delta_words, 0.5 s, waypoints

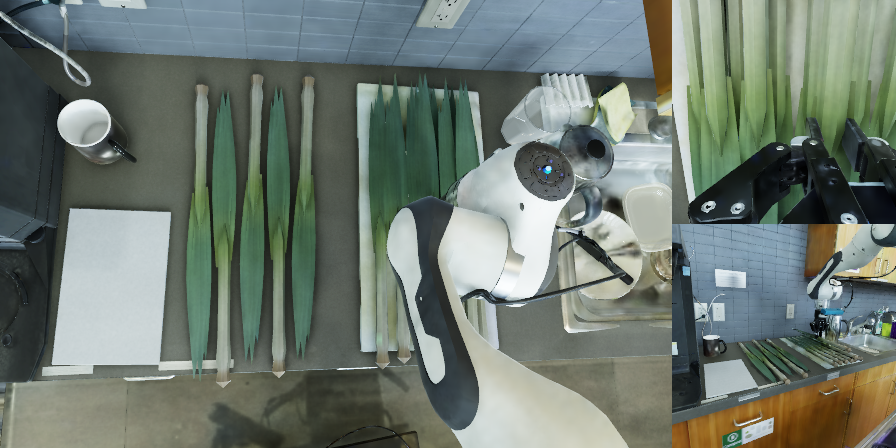R 277 771 137, -1 100 -1, -100 -1 -2, 23. Camera 998, 14 97 18, 99 -14 0

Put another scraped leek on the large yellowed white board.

R right 18 down 13 away 6 tipaway 0 close 23
